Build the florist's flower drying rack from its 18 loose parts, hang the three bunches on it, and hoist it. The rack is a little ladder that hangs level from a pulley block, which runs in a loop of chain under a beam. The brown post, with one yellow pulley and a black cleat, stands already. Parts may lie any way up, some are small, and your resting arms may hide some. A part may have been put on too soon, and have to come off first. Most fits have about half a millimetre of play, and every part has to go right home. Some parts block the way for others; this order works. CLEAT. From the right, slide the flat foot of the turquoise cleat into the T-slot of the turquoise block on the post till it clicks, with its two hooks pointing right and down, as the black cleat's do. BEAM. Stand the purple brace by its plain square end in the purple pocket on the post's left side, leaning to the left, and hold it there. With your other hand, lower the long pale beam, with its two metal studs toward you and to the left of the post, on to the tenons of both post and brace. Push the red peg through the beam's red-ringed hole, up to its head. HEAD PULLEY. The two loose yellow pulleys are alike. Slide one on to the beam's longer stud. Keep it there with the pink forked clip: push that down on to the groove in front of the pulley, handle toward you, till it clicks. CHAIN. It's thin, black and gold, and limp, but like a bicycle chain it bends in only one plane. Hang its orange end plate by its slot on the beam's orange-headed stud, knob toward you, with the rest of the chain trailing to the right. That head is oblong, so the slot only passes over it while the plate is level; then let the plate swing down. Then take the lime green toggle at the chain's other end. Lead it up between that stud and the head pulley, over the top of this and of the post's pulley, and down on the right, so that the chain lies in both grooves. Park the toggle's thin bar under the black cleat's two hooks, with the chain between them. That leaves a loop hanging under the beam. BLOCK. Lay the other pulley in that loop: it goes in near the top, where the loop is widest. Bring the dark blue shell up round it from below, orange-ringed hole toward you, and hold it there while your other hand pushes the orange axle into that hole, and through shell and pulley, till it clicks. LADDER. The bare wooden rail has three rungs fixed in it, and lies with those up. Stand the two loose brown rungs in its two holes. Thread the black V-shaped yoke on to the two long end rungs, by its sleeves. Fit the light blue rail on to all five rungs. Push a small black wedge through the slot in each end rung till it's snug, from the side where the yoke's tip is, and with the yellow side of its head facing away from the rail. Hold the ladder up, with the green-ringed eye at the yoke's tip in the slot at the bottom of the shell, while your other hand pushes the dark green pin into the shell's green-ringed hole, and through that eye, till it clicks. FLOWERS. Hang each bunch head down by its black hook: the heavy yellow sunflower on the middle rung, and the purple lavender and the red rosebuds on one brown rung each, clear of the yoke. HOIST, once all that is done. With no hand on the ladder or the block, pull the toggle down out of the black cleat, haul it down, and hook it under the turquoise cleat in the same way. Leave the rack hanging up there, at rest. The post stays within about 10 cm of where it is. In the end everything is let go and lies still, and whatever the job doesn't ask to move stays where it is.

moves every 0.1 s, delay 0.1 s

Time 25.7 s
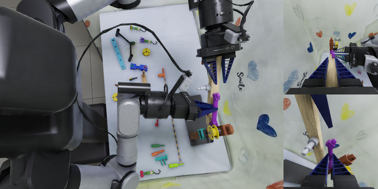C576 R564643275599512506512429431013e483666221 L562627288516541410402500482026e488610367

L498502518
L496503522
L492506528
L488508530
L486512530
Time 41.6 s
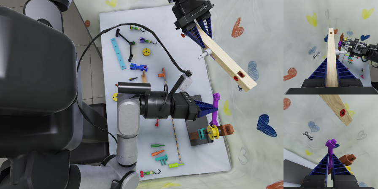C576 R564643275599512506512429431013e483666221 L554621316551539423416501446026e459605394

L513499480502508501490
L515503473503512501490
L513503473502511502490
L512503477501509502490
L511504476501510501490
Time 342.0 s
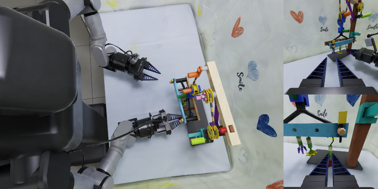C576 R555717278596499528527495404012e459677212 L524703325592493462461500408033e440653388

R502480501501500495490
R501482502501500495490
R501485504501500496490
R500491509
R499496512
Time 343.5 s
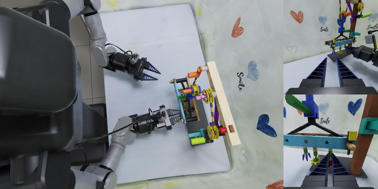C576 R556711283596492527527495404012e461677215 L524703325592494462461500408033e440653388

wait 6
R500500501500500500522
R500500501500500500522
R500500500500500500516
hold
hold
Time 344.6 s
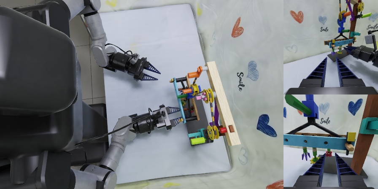C576 R555711283596492528527495404033e461677215 L524703325592494462461500408033e440653388

hold
hold
hold
hold
R492500497
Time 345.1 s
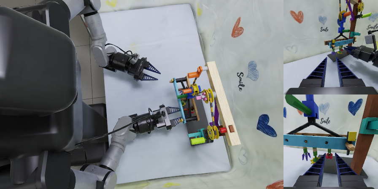C576 R555711283596492528527495404033e461677215 L524703325592494462461500408033e440653388

R484501495
R476502494501500504500
R472501493503500506500
R475495496510502516500
R479492499515503525500
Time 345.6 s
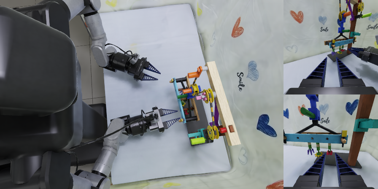C576 R545712280596499526526500404033e454677209 L524703325592494462461500408033e440653388

R484481501521505524500
R486481498522506523500
R489480495524507521505
R491479493526509518505
R494479491527509515500
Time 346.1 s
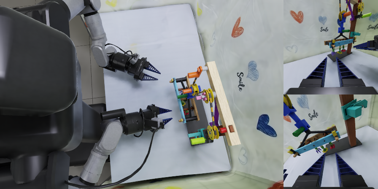C576 R537705279592532523507545411036e444677202 L524703325592494462461500408033e440653388

R496478489529509513500
R499477486530509509500
R501475485530509507500
R502476482530508505505e470494491
R504474481531508502505e466493494
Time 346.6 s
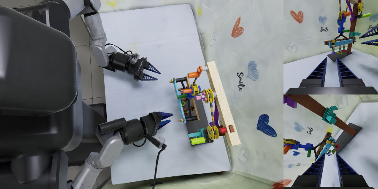C576 R536694273589536529482585450038e436674197 L524703325592494462461500408033e440653388

R504475478532508502500
R505473478531506500500
R505472475531505499500
R505471473531505498500
R506469471531504497505
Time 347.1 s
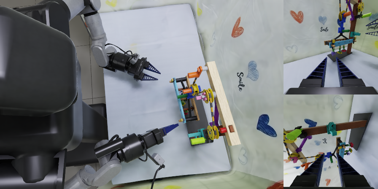C576 R538679263592517536479597509042e421670194 L524703325592494462461500408033e440653388

R506470471531504497505
R505467469531504496500
R504465468532503496500
R503476475522502497500
R502487485511501498500
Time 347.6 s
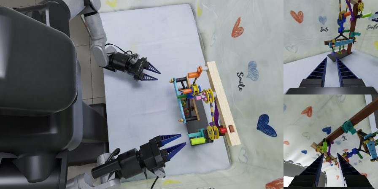C576 R540661248594490533486577563046e412669199 L524703325592494462461500408033e440653388

R501492492506501499500
R500495494504501499500
R500497497
R500500498
hold
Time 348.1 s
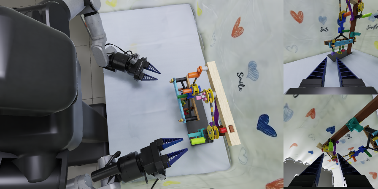C576 R540658245594485531488571569046e411669200 L524703325592494462461500408033e440653388

hold
hold
hold
hold
hold
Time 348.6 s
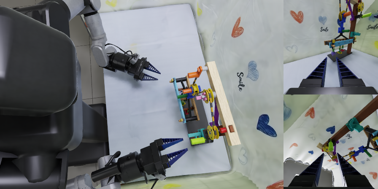C576 R540658245594485531488571570046e411669200 L524703325592494462461500408033e440653388

hold
hold
hold
hold
hold
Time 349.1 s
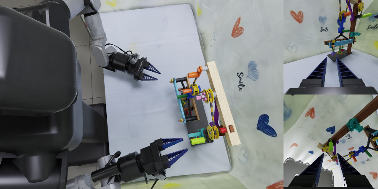C576 R540658245594485531488571570046e411669200 L524703325592494462461500408033e440653388

hold
hold
hold
hold
hold
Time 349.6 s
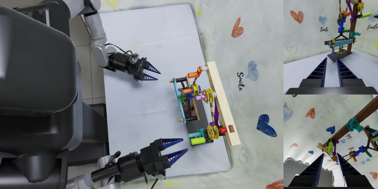C576 R540658245594485531488571570046e411669200 L524703325592494462461500408033e440653388

hold
hold
hold
hold
hold
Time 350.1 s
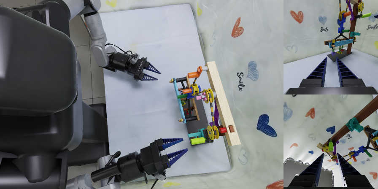C576 R540658245594485531488571570046e411669200 L524703325592494462461500408033e440653388

hold
hold
hold
hold
hold
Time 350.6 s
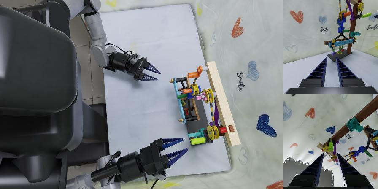C576 R540658245594485531488571570046e412669200 L524703325592494462461500408033e440653388

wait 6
R507500502500500500494
R513500503500500500494
R513499504
R510499503
R508499503500501500500
R507499502
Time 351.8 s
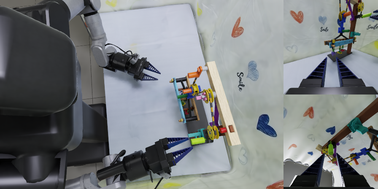C576 R545658246594485530489571570041e416671200 L524703325592494462461500408033e440653388

R505500502
R505500502
R505500502
R505499503
R505499502
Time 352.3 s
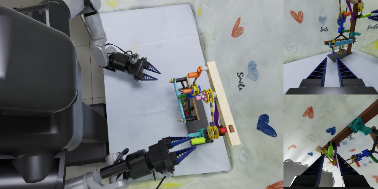C576 R548658247594485530489571570041e419673202 L524703325592494462461500408033e440653388

R503499502
hold
R500501501500500500466
R500501500500500500466
R500500501500500500481
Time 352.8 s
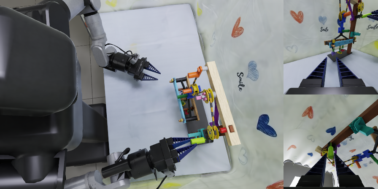C576 R549658247594485530489570570022e420673202 L524703325592494462461500408033e440653388

R500499500500500500489
R500500500500500500489
R500500500500500500489
hold
hold
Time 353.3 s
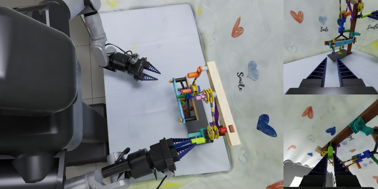C576 R549658247594485530489570570018e420673202 L524703325592494462461500408033e440653388

hold
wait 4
R500505500
R500511500
R500516499
R500519498
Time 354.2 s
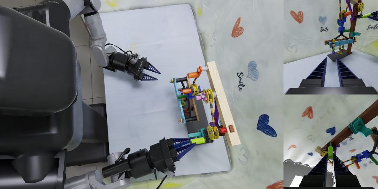C576 R549659247594484530490570570018e420673203 L524703325592494462461500408033e440653388

R501522496
R501526494
R501527493
R502527493
R502526493
